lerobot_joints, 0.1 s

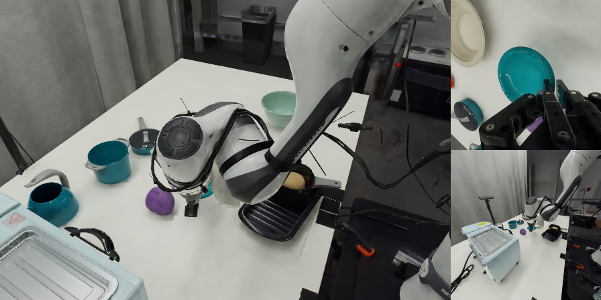R joints -8 16 16 -130 -57 142 31, 558 4 88, 21 -43 -88, -33 81 -48, 12. Camera 257 481 682, 33 -71 -62, -91 -42 0
{"j1.pos": -8.4, "j2.pos": 15.7, "j3.pos": 15.7, "j4.pos": -130.1, "j5.pos": -56.7, "j6.pos": 142.1, "j7.pos": 30.9, "grip.pos": 13}

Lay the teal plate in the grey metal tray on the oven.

{"j1.pos": -8.8, "j2.pos": 3.3, "j3.pos": 19.6, "j4.pos": -133.8, "j5.pos": -45.4, "j6.pos": 137.2, "j7.pos": 17.2, "grip.pos": 0}
